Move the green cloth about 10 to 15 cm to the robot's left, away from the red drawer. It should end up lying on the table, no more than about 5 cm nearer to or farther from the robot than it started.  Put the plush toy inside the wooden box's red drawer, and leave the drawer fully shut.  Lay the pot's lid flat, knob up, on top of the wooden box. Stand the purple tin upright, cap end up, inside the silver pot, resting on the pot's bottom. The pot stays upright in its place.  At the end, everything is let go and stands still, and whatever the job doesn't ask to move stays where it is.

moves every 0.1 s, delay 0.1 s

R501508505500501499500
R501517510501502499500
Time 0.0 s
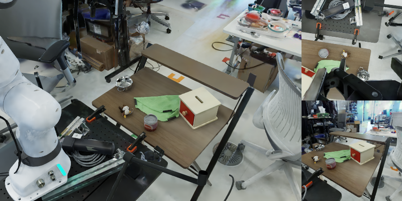C542 R454609478480596482415492551088e410539388

R502529517501504498493
R502539523502506497493
R502540524502506497495
R502541525502506497495
R502541526502506496495
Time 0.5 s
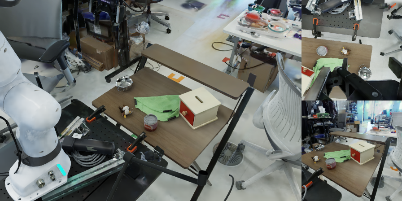C542 R455621484481597484417493555080e412539391

R502542527502507496500
R501533522501506497500
R502534522501506497495
R503535523502506496495
R504540526502506495500
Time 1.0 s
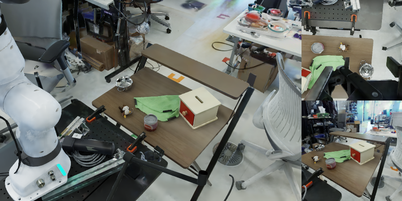C542 R456634492483598487420494560071e416540396

R503533521501505496500
R504535521501505496494
R505536523502506495494
R506540525502506495500
R504534521501505495500
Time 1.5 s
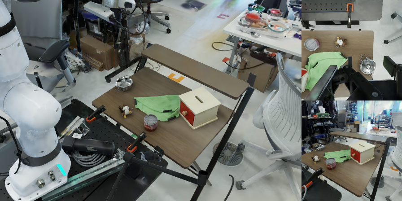C542 R457646499485598490424495565065e419541402

R503535522501505496495
R504537524501506495495
R505540526502506495500
R504533522501505496500
R504535523501505496494
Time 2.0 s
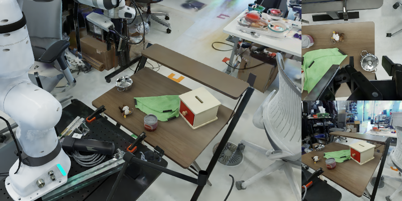C542 R457661507489599493428497569059e424545411

R505536525502506496494
R506539529502506495500
R505532525502505496500
R505534527501505496495
R506536529502506496495
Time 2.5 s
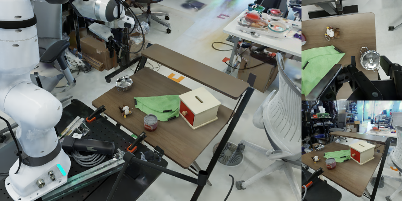C542 R458674513492600495432498574052e428549419

R508539532502506496500
R507533527502505496500
R508536527501505496492
R509537528501505496492
R509541530502505496495
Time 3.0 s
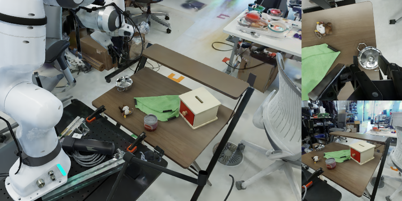C542 R458687521495600497437499577040e432555428

R508534527502504497500
R508537527501503497500
R509539527501503497500
R510542530501503496500
R509536526501503497500
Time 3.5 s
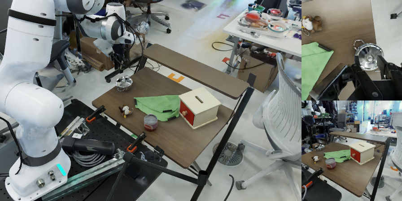C542 R459701527496600498439499580041e435564437

R508536526501503497500
R508534524501502497500
R509531523501502497500
R508528522501501497500
R508524520501501497500
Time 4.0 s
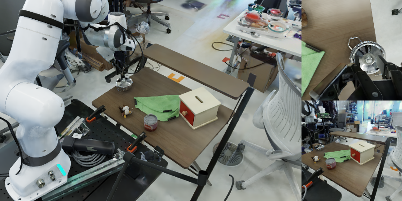C542 R460713533497600499441499581041e437573445

R508519518501501497500
R507516516501501497500
R507513514501501497500
R507511513501501497500
R507511512
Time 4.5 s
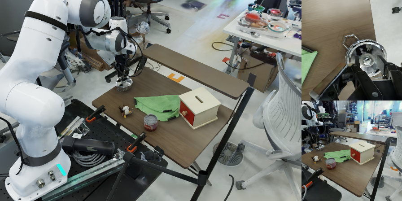C542 R460719536497600499441500581041e438578449

R507511512
R506510511
R506507510
R506505509
R506502508
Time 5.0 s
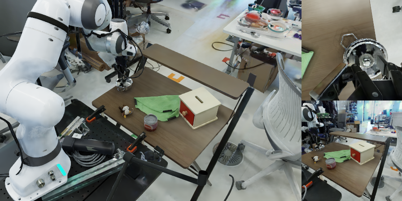C542 R460721537497600499441500581041e438581450

R506501508
R506501507
R505501507
R504502506
R502502504
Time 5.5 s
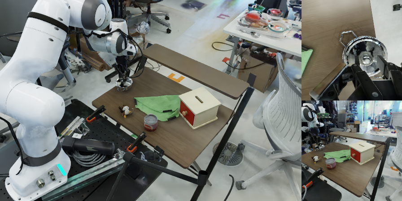C542 R461721538499600499442500581041e438582451

R502502502
hold
hold
hold
hold
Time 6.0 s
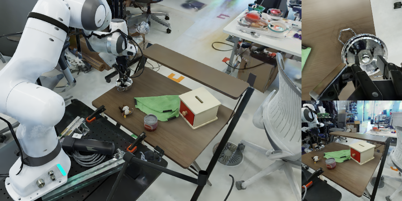C542 R462722539500600500442500581041e438583451

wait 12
R500506499
R502513498
R502514498
R502513499
R501510500
R501506502
R501504502
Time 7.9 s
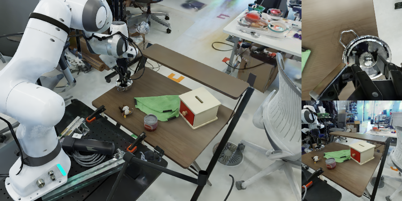C542 R462725538500600499442501582041e438584452

R502503503
R502503503501499500460
R502503502501499500460
R501503502500499500463
R501502501500499501473
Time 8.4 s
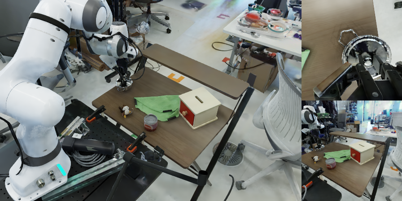C542 R462725538500600500442500582018e438584452

R500502501500499501482
R500502500500499501483
R499502499500499501483
R499502499
R499502499
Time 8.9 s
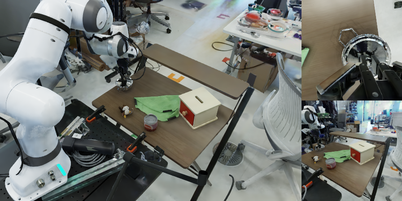C542 R463725539500600500441500581017e439584452

R499502499
R499502499
R497490498
R496477496
R499456494
R503434492
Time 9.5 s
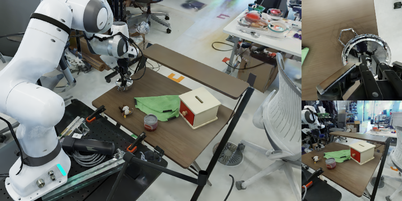C542 R463725539499600501441499581017e439584451

R518423480
R515435477
R524440466
R527457462497501501490
R530469459497501501490
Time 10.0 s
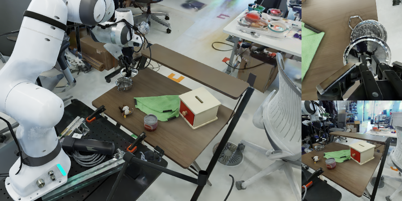C542 R473706537501600502441499581017e441574444

R532476460
R522481467
R522481468
R523480468
R528479466
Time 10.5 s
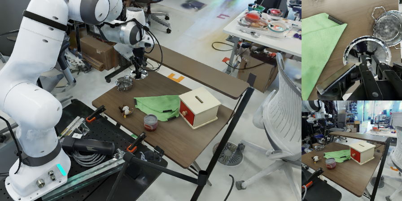C542 R486704528501600501441500581017e445571439

R522480470
R524479469
R525479468
R528479466
R522480470
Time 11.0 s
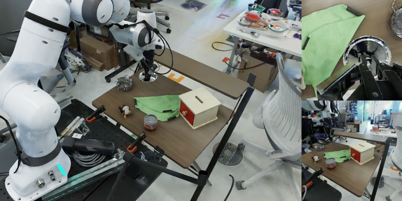C542 R500702520501600501441500581017e449570435

R523480470
R524480470
R528479469
R522480474
R525479474
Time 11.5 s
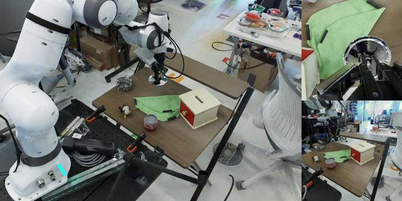C542 R512701510501600500441500581017e453569432

R527480475
R531479474
R525481478
R527482478
R528484478
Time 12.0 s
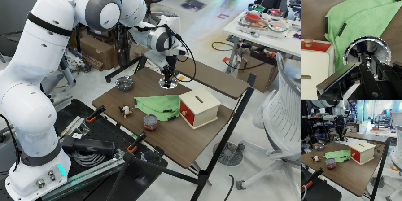C542 R525698502501600500441501581017e456569428

R532486477
R526488481
R529490481
R531492481
R535492479
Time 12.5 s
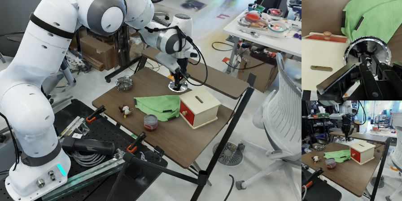C542 R536697494501600500441501581017e460570425

R529492484
R530492483
R532492483
R534492482
R530492485
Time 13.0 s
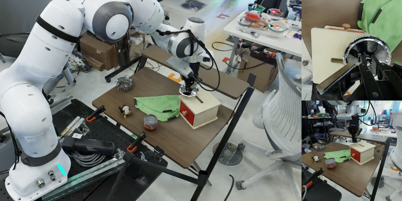C542 R549697485501600500441501581017e465574423

R526497487
R521500491
R517502493
R515501495
R511499497
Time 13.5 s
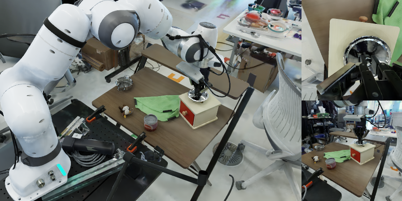C542 R558700480501600500441501581017e469578421

R507498499
R503498501
R501498502
R500499502
R500499502
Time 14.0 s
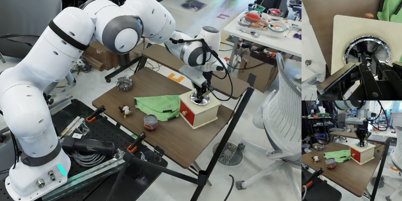C542 R560704479500600499441501581017e471582422

R501498502
R501495502
R501495502
R501495502
R501495502
R501495502
R500495502
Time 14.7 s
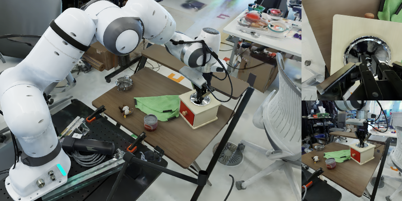C542 R560705479500600500441500581017e472583422

R500495501
R499495501
R499495501
R499495501
R499496500
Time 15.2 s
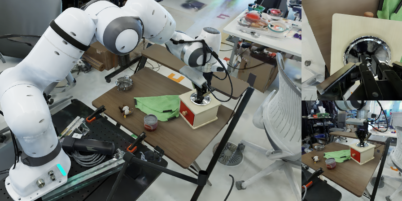C542 R560704480500600500441500581017e471583423

R499497499
R499498498
R499499498
R499499499
R499499499
R499499499
R499499499
R499499499
R499499499
R499499499
R499499499
R499499499
R499499499
R498499499
R498502499
R498506499
R498506499
R499505499
R500504500501500500519
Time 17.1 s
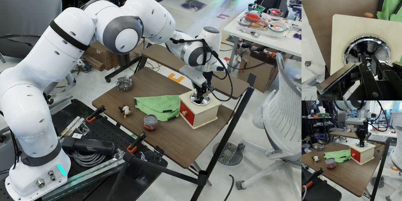C542 R560704479499600499441500581017e471583423

R501504501501500500519
R501503501501500500519
R501503502501500500510
R500503502
R500503503
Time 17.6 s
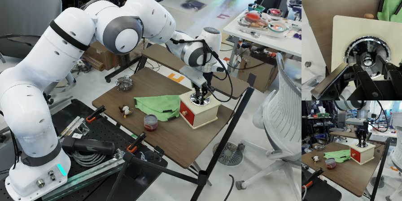C542 R560704479499600499442500581036e471583423

R501503503
R502502502
R502502502
R502502501
R502502501
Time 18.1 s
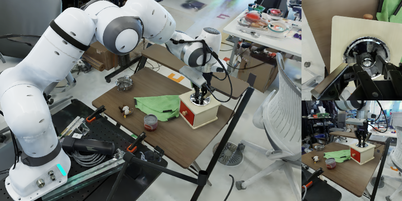C542 R560705479499600500442500581036e471583423

R502501501
R501488501500500500506
R501475501500500500506
R487469496500497500516
R472467491500494500511
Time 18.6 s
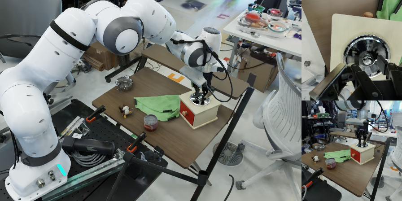C542 R561703480500600501441500581045e471581422

R463470486499493501509
R453480481499492501510
R448489478499491500510
R444497475499491500510
R452498477498492500500
